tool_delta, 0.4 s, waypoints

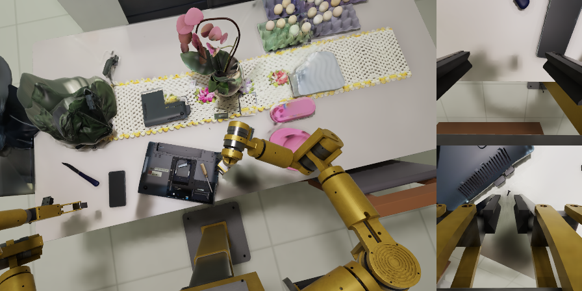R 36 1012 95, -1 100 0, 69 0 72, 18. L -578 918 -80, 2 100 2, 97 -2 24, 91. Camera 1052, 0 98 19, 100 0 0

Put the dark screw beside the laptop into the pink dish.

R500501525500499500499 L502498499500500500500
